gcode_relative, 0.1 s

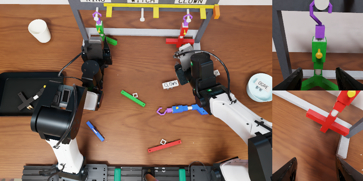R 404 -131 124, 79 16 -59, 37 -89 25, 47. L 477 186 152, 100 -2 -3, -2 -100 3, 44. Camera 10 43 892, 34 1 -94, 1 -100 0

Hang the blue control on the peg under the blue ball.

T1 G91 G1 X-7.5 Y0.8 Z-3.5 A-2.2 B2.1 C2.5 S48.3
T2 G91 G1 X0.0 Y0.0 Z0.0 A0.0 B0.0 C0.0 S44.3
